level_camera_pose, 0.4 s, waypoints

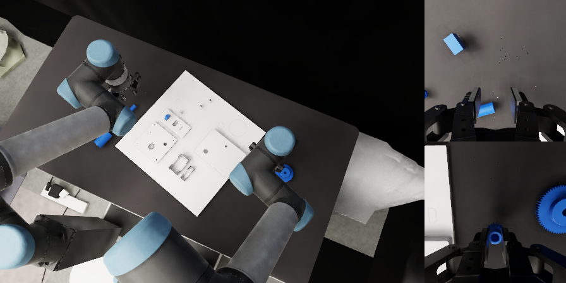R 174 1081 201, 0 100 0, 77 0 -64, 14. L -296 1074 442, 0 100 0, 84 0 55, 32. Camera 1130, 0 97 24, 100 0 0
R543770300500600500577500436014 L426769361500600500584500555032

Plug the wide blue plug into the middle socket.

R543770300500600500577500436000 L410768366500600500543500590033
